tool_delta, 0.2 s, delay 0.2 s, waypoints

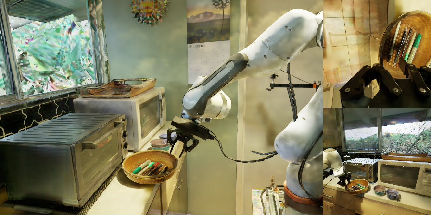R 44 393 848, -37 92 10, -89 -38 25, 41. Camera 741, -1 22 98, 100 5 0

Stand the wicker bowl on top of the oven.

R494485508501499502499
